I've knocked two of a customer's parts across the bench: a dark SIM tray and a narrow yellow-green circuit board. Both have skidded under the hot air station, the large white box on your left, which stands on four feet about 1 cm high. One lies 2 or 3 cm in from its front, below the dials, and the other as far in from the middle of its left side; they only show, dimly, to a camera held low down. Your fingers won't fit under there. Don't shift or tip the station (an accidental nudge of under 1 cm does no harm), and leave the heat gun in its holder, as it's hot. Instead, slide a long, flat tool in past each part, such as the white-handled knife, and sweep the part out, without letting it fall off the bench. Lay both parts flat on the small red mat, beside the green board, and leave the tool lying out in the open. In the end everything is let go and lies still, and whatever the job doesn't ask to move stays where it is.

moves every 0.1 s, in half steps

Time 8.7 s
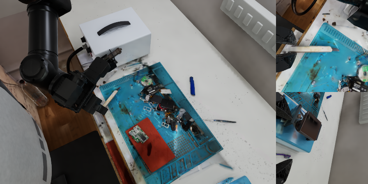C561 R563634214549559564578504438092e458624196 L464677328516596523583499445017e423584380

L504492502e513488500
hold
hold
L503496499
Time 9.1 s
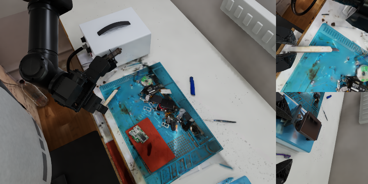C561 R563634214549559564578504438092e458624196 L464676328516596523583499445017e425583380

L503496499
hold
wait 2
L496486498
L494472499
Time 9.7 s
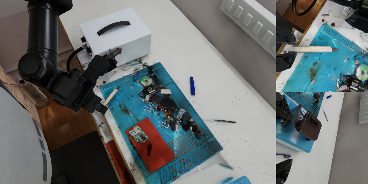C561 R563634214549559564578504438092e458624196 L464674327517596523583499445017e424581381

L483450503499506502490
L476432508498512504490e480440530
L461426514496530503490e447416542
L450430519497546501490
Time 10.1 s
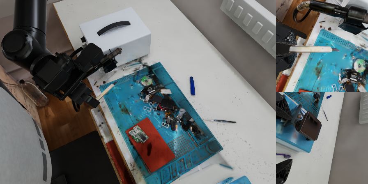C561 R563634214549559564578504438092e458624196 L458661328518597518572499431017e415570386

L437438526501552503490
L439444527501554503490
L434448536499554502490
L431446543498554499490e225534406
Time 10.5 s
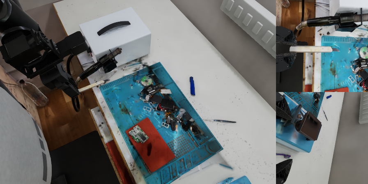C561 R563634214549559564578504438092e458624196 L445652333520597510542501409017e382558387

L420452555496544498490e232558360
L404454577499536497490e257552330
L389474607502506496490e280538302
L373492628504478500490e316522289
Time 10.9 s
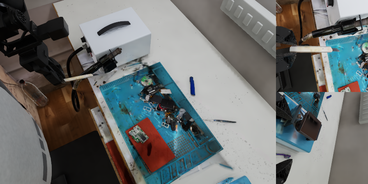C561 R563634214549559564578504438092e458624196 L431646343524597504527497404017e347565365

L382534624505460503490e377522315
L420564594504458500490
L458600542498478499490
L481624515498490499490
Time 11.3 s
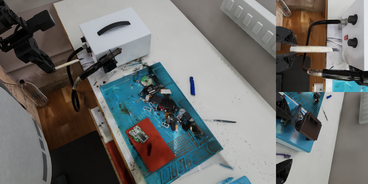C561 R563634214549559564578504438092e458624196 L417662362522597513547501411017e333573340

L498620495496496500490e511526505
L505606489494498499490e516512531
L516568499495502504490
L537536512495500504490
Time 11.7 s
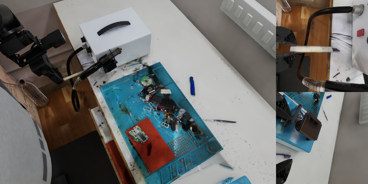C561 R563634214549559564578504438092e458624196 L420679362522597511548499412017e338579345

L560512531499498502490
L563504535
L568502535500496500490e555518569
L565502536500494500490e557508568
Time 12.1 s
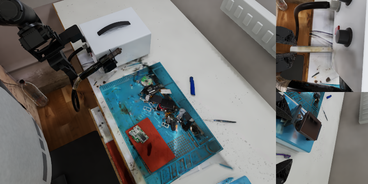C561 R563634214549559564578504438092e458624196 L434680368521597511551499414017e348585357

L557502534501494503490
L557502529501492503490
L544502523499492502490
L535502516498494499490
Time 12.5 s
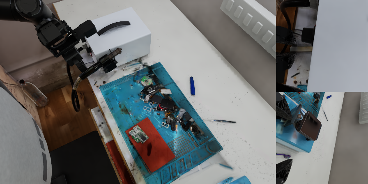C561 R563634214549559564578504438092e458624196 L444680374519597512556499417017e357587365

L519502507
L504500500
hold
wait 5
L504500497499492502490
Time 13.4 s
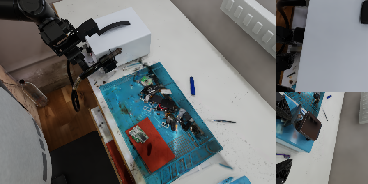C561 R563634214549559564578504438092e458624196 L445680375519597512558499418017e359588366

L505500498498486504490
L510502503498472504490
L512502506498460504490e511554465
L505504503496454503490e507560452
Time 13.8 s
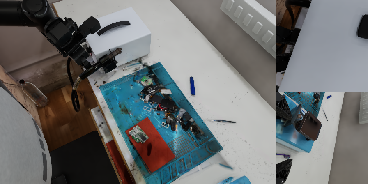C561 R563634214549559564578504438092e458624196 L446680375513598514574500433017e360595362

L502504501495450502490
L496502500495450502490
L494502499497450501490
L493502496497450501490
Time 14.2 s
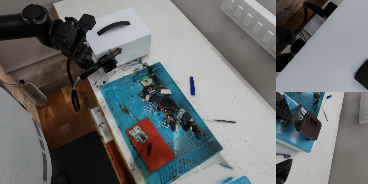C561 R563634214549559564578504438092e458624196 L445680375506599515593499464017e360603352

L492502494495450502490
L493502496496450500490e504526462
L496500500496450498490e503514477
L490502497496454500490
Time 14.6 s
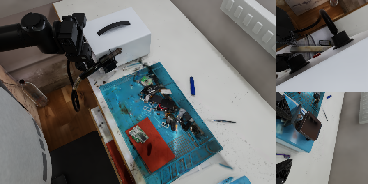C561 R563634214549559564578504438092e458624196 L443680375502599513600498501016e361608345

L488504494495456502490
L487502495496470503490
L487502495499484502490
L490502497499492502490
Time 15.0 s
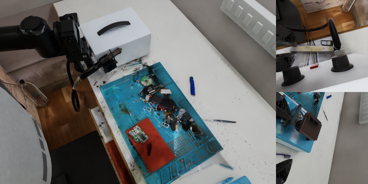C561 R563634214549559564578504438092e458624196 L442680374499599511598498521016e360606347

L495502497
L497502501
hold
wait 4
L497502501502506501490
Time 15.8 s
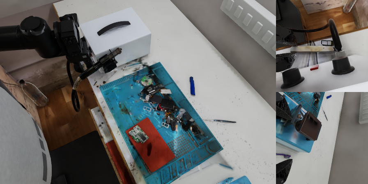C561 R563634214549559564578504438092e458624196 L441680374499599510598499520016e359605348

L497500501502512501490
L493500496503528499490
L491500495503540499490
L477498493502550501490
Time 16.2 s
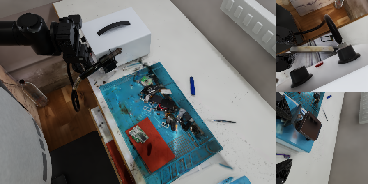C561 R563634214549559564578504438092e458624196 L440680372502599512600499497016e356599353

L468498488502556501490
L455498486502556501490
L451498482502556501490
L443498480502558501490e473418531
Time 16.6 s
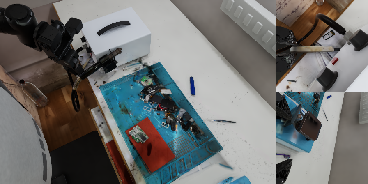C561 R563634214549559564578504438092e458624196 L432680369507599511590498457016e350585359

L440498476502558501490e475420523
L436494476501556503490
L437490474501554503490
L450464488502540501490
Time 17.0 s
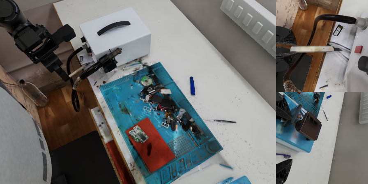C561 R563634214549559564578504438092e458624196 L420679364510599508566499425016e344571360

L464442495500528500490
L471420517502528496490e470440480
L469408529504530497490e471434478
L461428568504534500490
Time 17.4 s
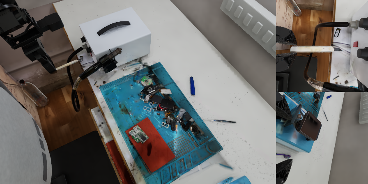C561 R563634214549559564578504438092e458624196 L414664366513599504547498412016e339561356

L458454595503536499490
L453478627504534500490
L456490626504534500490e503444511
L470494581502522501490e504442513
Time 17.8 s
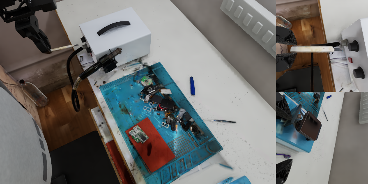C561 R563634214549559564578504438092e458624196 L406660387515599503525499403016e338555357

L466504584501530503490
L468510610499542502490
L478522626500546504490
L499532625500550504490
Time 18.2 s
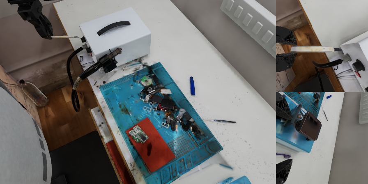C561 R563634214549559564578504438092e458624196 L403663410515599499493500400016e345548365

L526544617501552503490
L539550612501550503490
L551554603498550504490e607538580
L555554603500550504490e623550572
